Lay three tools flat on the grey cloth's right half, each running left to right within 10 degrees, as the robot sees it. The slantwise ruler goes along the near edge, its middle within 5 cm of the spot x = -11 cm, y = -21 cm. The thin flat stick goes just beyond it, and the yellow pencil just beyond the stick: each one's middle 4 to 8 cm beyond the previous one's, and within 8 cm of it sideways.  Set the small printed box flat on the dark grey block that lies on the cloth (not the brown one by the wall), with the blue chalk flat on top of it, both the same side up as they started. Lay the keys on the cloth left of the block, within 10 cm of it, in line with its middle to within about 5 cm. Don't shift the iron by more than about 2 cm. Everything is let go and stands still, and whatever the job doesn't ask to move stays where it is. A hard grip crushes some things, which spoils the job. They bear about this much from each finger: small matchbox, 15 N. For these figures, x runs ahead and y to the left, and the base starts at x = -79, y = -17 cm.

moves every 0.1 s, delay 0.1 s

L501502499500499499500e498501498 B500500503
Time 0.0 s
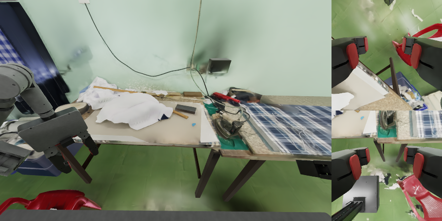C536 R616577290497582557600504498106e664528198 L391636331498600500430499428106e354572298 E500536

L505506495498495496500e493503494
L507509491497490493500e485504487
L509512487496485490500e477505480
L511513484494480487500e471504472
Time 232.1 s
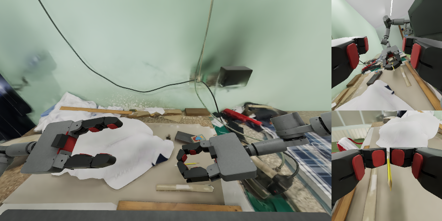C536 R513628319408539504506504600001e639523292 L457576314598483496504541409106e342537284 E500536

R499514499
R500508500
R500508499
R500510500500499500500
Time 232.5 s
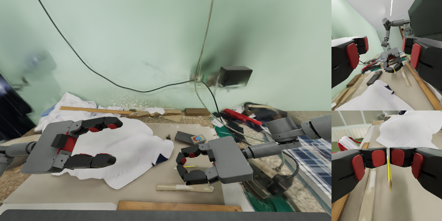C536 R513633319408539503505504600001e638529296 L457576314598483496504541409106e342537284 E500536

R500512500
R500511500
R500510500
R500508500500499501500
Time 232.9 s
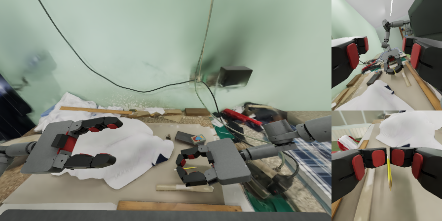C536 R513637319408539502504504600001e638532298 L457576314598483496504541409106e342537284 E500536

R500507499
R500507499
R499507500
R500506500
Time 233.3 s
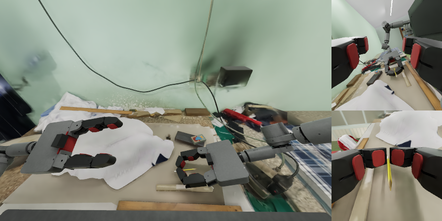C536 R513641320408539502503504600001e638535299 L457576314598483496504541409106e342537284 E500536

R500505499
R500503500
R500503500
R500503500
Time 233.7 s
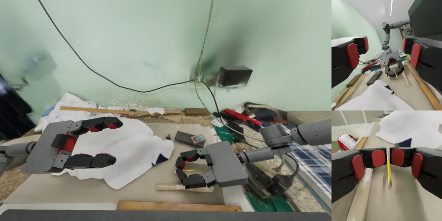C536 R513642319408538501503504600001e638537300 L457576314598483496504541409106e342537284 E500536

R500503500
R500503500
R500503500
R500503500
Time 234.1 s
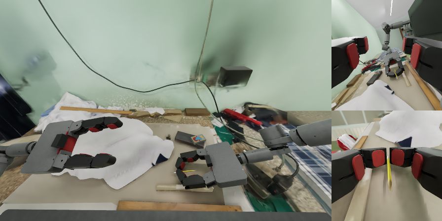C536 R513644319408538501503504600001e638538300 L457576314598483496504541409106e342537284 E500536

R500502500
R500502499
R500502500
R500502500
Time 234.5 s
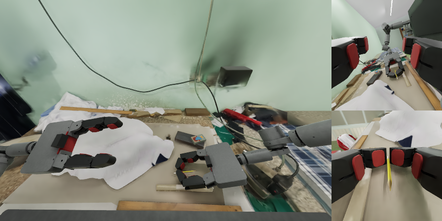C536 R513645319408538501503504600001e638539301 L457576314598483496504541409106e342537284 E500536

hold
R500501500
R500502500
R500503500
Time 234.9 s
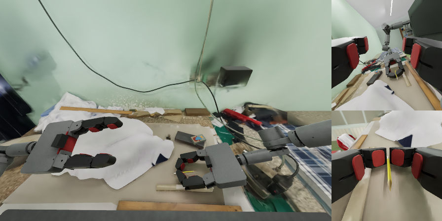C536 R513645319408538501503504600001e638540301 L457576314598483496504541409106e342537284 E500536

R500502499
R500502500
R500502500
hold
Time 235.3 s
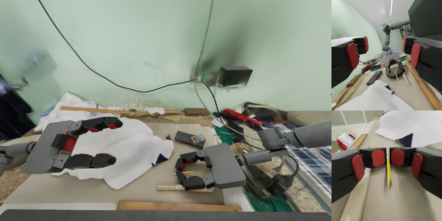C536 R513646319408538501503504600001e638541301 L457576314598483496504541409106e342537284 E500536

hold
hold
hold
R500498500500499500540
R500497500500499500540
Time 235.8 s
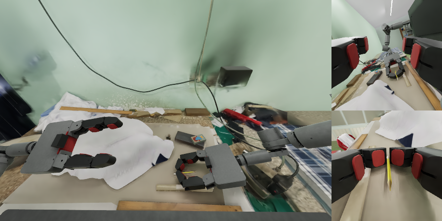C536 R513646319408538501503504600003e638540301 L457576314598483496504541409106e342537284 E500536

R500495500500500500540
R500495500500501500511
R500493500500500500514
R500491501
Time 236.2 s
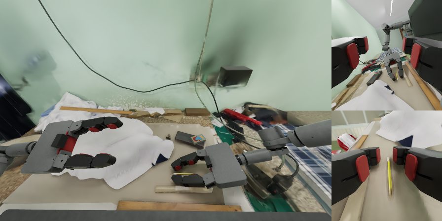C536 R513644320408538501503504600053e638538300 L457576314598483496504541409106e342537284 E500536

R500487501500500500539
R500486500500500500531
R500488500500500500510
R503488500500501500521
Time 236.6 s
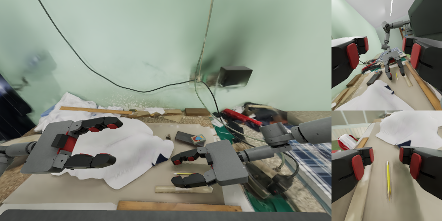C536 R513639320408539501502503600086e638534299 L457576314598483496504541409106e342537284 E500536

R505487500500500500523
R507486501500500500507
R507486500
R507487500
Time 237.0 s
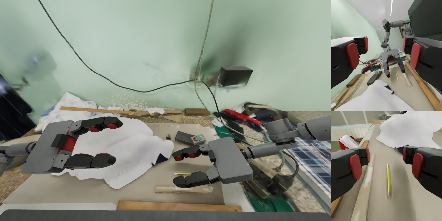C536 R516634320408539501503503600106e639530296 L457576314598483497504541409106e342537284 E500536

R504491499
R506493500
R510492499
R511491499500500499500
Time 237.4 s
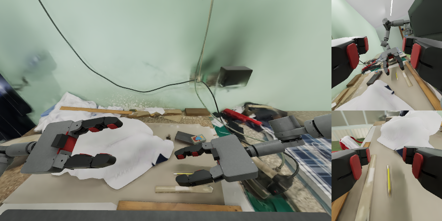C536 R520630319408539501503503600106e640525293 L457576314598483496504541409106e342537284 E500536

R511491499
R511491499
R512491499500500499500
R512490499
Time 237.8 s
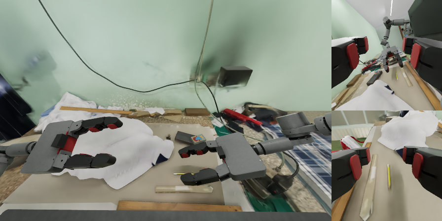C536 R524627319408540501503503600106e641522290 L457576314598483496504541409106e342537284 E500536

R508493499
R508494499500500499500
R510492499
R511491499
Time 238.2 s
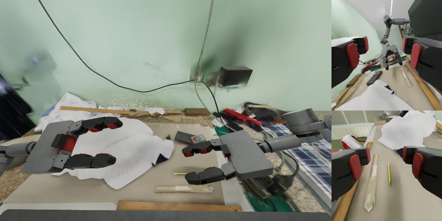C536 R528624319409541501503503600106e642518287 L457576314598483496504541409106e342537284 E500536

R511491499501500499500
R511491499
R511490499
R511491499
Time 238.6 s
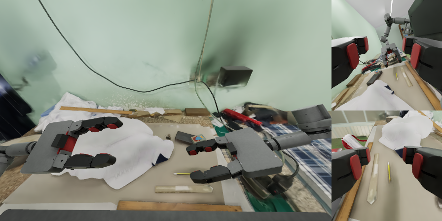C536 R532620318409542502503502600106e643515283 L457576314598483496504541409106e342537284 E500536

R508493499500500499500
R508493499
R510492499
R511491499500500499500
